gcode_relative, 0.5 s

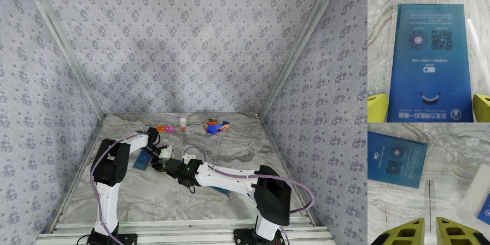R 249 -22 81, 47 -8 -88, -7 -100 5, 9. L 353 86 13, -18 -61 -77, -97 26 1, 74. Camera -76 25 811, 68 -3 -73, -3 -100 1

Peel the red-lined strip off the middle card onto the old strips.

T1 G91 G1 X-35.5 Y7.7 Z-36.7 A0.0 B4.8 C4.1 S0.0
T2 G91 G1 X1.0 Y0.9 Z4.8 A0.6 B-0.1 C0.3 S63.7
